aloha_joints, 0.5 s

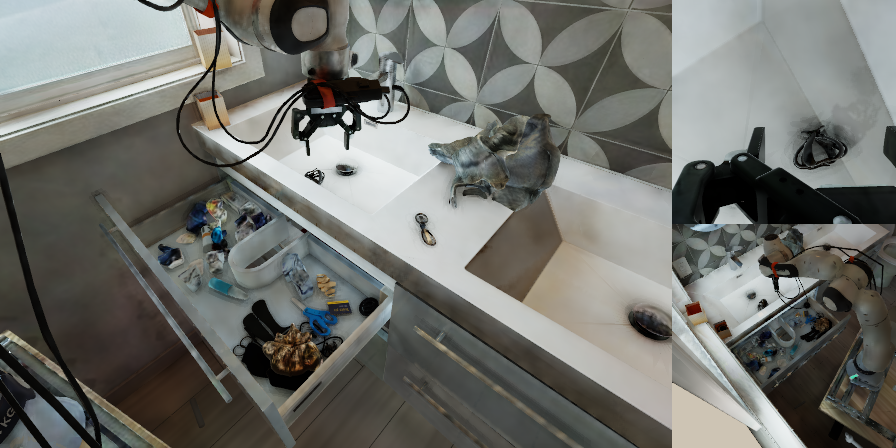R joints 0 34 -16 -88 11 117 -61, 669 -144 44, -4 2 -100, -68 73 4, 82. Camera 106 -475 434, 63 36 -69, 46 -89 -5
[0.007, 0.596, -0.277, -1.531, 0.191, 2.049, -1.061, 0.99]

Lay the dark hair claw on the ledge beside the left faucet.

[0.036, 0.827, -0.214, -1.258, 0.197, 1.999, -1.006, 1.00]
